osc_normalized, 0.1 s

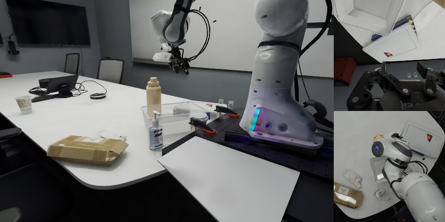R 510 -257 285, -9 -52 -85, 99 -16 -1, 76. Camera -113 623 431, 61 -72 -33, -76 -64 0

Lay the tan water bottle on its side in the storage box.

[0.090, 0.134, -0.017, -0.113, -0.016, 0.167, -0.99]
